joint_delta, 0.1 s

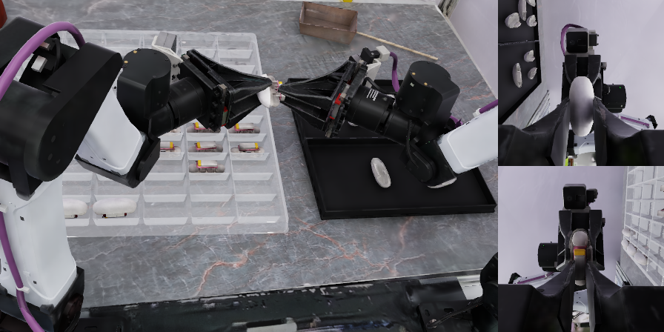R joints 28 95 27 66 -30 90, 295 -19 180, 53 85 -2, -3 0 -100, 13. L joints -28 94 27 66 28 -90, 300 23 180, 57 -82 -2, 3 -1 100, 22. Camera -266 190 713, 61 -20 -77, -12 -98 16

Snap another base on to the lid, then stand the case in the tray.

R499496497499507500487 L500500496507491502478
